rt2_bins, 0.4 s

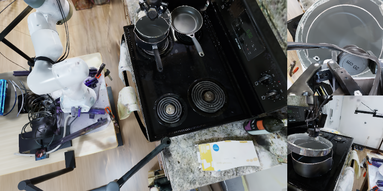R 496 254 259, 5 11 -99, 90 -43 -1, 54. Camera 287 -370 961, 7 28 -96, 97 -25 0

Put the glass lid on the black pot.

0 128 129 118 128 128 128 217
